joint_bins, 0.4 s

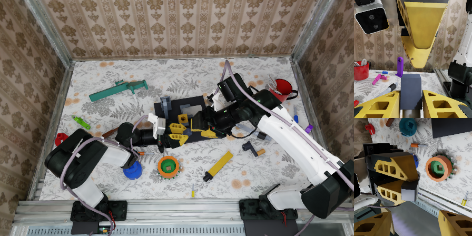R joints 32 77 77 -62 -36 43, 200 -54 255, -1 69 -72, -1 -72 -69, 44. L joints -39 95 25 86 53 -15, 208 -9 219, 1 -99 16, -100 0 7, 18. Camera -161 0 965, 50 2 -87, 0 -100 -2

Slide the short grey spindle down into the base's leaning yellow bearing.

128 127 128 129 129 128 121 128 128 128 126 128 130 0
